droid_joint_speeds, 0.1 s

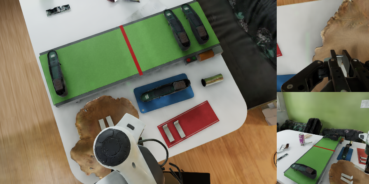R joints 29 -4 8 -163 1 161 21, 289 218 101, -1 -1 -100, -27 96 -1, 18. Camera 298 178 854, 24 0 -97, 5 -100 1

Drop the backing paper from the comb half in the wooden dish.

[-0.02, 0.39, -0.01, 0.02, -0.41, 0.35, 0.29, 1.00]
